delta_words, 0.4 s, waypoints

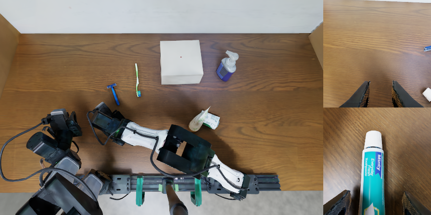R -231 774 207, -42 79 45, 72 -2 70, 51. L -365 683 202, -13 39 91, 99 0 14, 23. Camera 792, 0 95 32, 100 0 0

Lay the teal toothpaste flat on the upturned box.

R left 3 up 5 tipleft 1 open 1 L down 1 tipleft 1 open 1
